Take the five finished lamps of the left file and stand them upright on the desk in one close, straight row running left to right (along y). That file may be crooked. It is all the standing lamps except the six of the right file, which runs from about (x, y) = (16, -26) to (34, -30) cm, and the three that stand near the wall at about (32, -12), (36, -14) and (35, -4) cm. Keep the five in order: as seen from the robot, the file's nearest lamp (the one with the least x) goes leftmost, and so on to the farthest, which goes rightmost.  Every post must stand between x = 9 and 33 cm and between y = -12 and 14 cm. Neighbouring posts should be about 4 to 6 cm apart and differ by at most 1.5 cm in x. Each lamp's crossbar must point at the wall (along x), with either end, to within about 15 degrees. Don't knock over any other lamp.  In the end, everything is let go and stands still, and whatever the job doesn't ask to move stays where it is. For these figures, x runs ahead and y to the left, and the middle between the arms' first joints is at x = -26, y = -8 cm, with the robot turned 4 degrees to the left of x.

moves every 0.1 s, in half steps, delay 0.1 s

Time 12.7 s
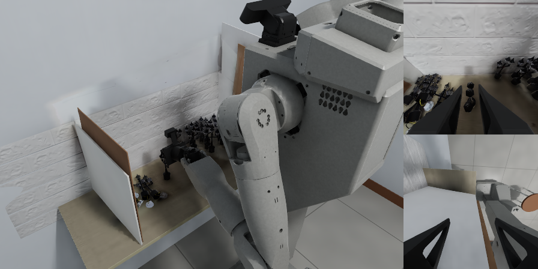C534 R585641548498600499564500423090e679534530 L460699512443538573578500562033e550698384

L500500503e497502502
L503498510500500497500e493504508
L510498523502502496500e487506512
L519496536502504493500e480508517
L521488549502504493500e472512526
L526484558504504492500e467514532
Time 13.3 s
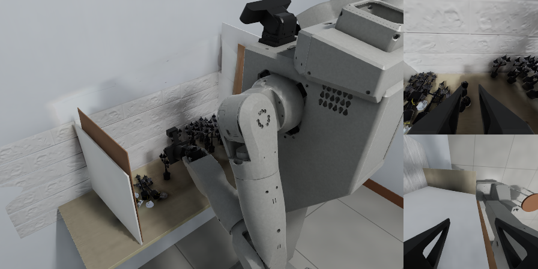C534 R585641548498600499564500423090e679534530 L464700518446541574579495561033e548699386

L531484565504506492500e462514536
L536484568503508490500e459514538
L541484572501510492500e454514542
L546482575501512492500e449514545
L550484575498512491500e447512547
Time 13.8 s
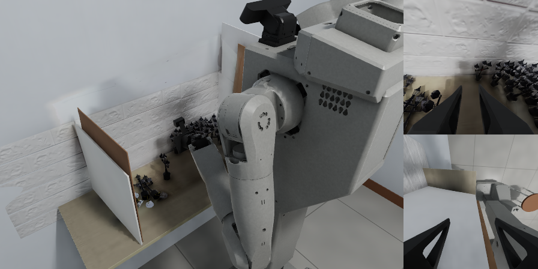C534 R585641548498600499564500423090e679534530 L476698534456544578583487555033e539702395

L554486572495514494500e444510549
L557484570495514496500e443508550
L558486564493514498500e443506550
L559490559490516497500e443504550
L558492554490516500500e441500551
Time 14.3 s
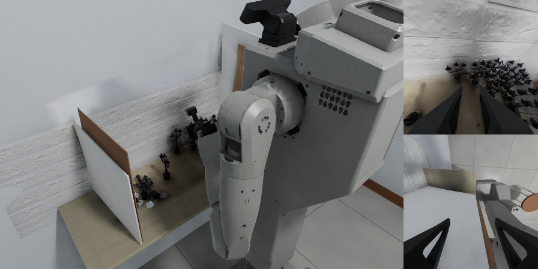C534 R585641548498600499564500423090e679534530 L493697550469552580588484545033e526704406

L553492548490516503500e441498549
L551496542488516504500e443496547
L543498535488514504500e446494545
L540500530488514507500e449492543
L535502524488512507500e453492537
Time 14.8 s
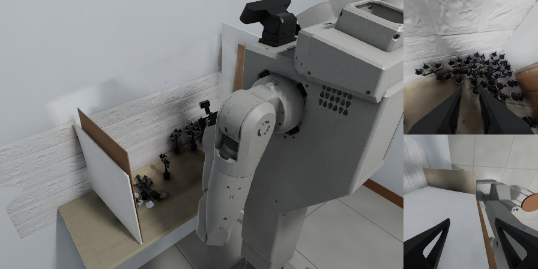C534 R585641548498600499564500423090e679534530 L507697559479560577594490534033e514703416

L529502519489512508500e456490535
L524502515490510507500e461490529
L516504511492508509500e466492525
L513504510492508506500e473492520
L508502507495506506500e481494514
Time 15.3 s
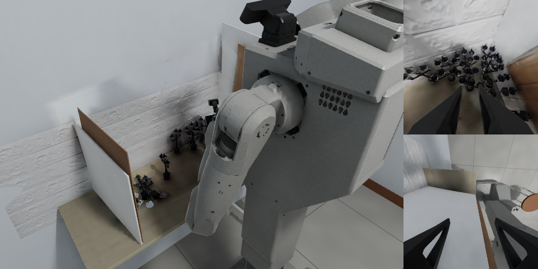C534 R585641548498600499564500423090e679534530 L515699562482566573597498526033e507702422

L501500504e487496510
Le492498503
hold
hold
hold
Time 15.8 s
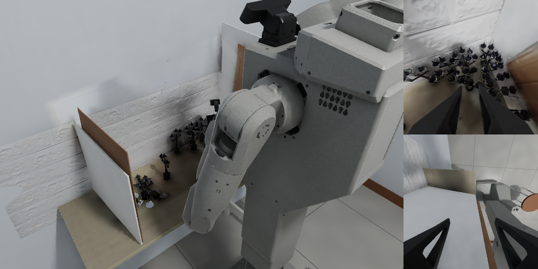C534 R585641548498600499564500423090e679534530 L515700563482566573597500525033e503701424

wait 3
L498516507500506500500
L495534516500514500500
L486544521500510500500
L477538520
L488526517e457484512
L500520513e458484514
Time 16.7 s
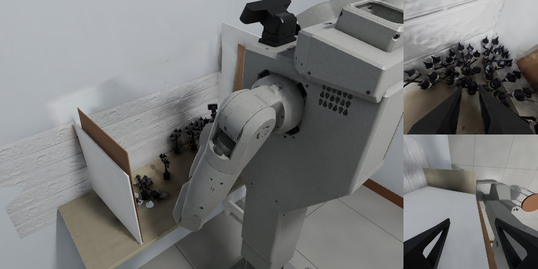C534 R585641548498600499564500423090e679534530 L513709566486567573598500519033e496699424

L498512514
L480504513
L494504505
Le490496503
L503498500500502500477e490496503
